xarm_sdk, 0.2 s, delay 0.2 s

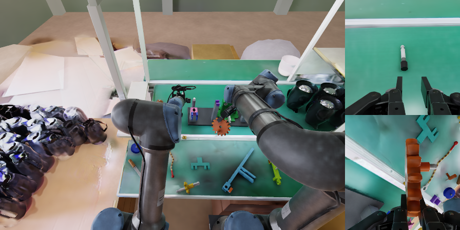R 496 -234 198, -14 56 -82, -64 58 51, 15. L 748 -31 104, 79 -14 -60, -13 -99 7, 27. Camera -85 -1 914, 65 2 -76, 3 -100 -1
right.set_servo_cartesian([496.4, -233.7, 197.7, 148.3, 15.9, -141.6])
right.set_gripper_position(148)
left.set_servo_cartesian([747.6, -31.5, 104.0, 173.5, -52.8, -2.0])
left.set_gripper_position(261)

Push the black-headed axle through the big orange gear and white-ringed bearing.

right.set_servo_cartesian([496.4, -233.9, 197.5, 148.3, 15.9, -141.6])
right.set_gripper_position(3)
left.set_servo_cartesian([762.8, -25.5, 68.4, 180.1, -52.2, -9.3])
left.set_gripper_position(260)
